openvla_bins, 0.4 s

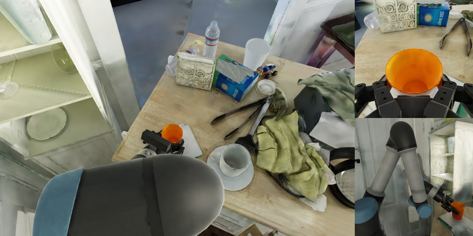R -19 72 835, 43 -35 83, 86 43 -27, 68. Camera 822, 0 -52 -85

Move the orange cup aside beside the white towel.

83 85 147 128 128 128 83
